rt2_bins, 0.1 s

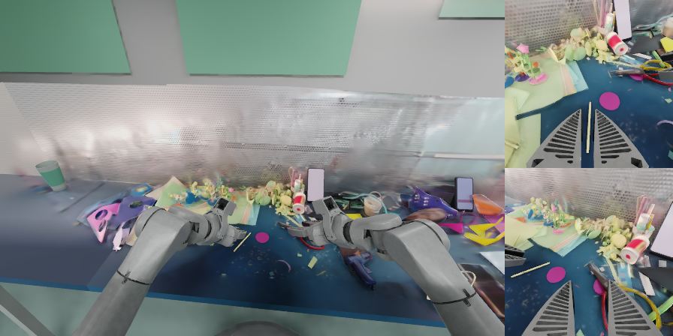R 414 -139 80, 67 37 -64, 48 -88 -1, 58. L 413 69 55, 60 -37 -71, -52 -85 0, 20. Base. Camera -117 25 636, 87 0 -50, 0 -100 0

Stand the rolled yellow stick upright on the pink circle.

0 126 124 128 129 128 131 129 128 127 124 130 130 125 213 128 128 128
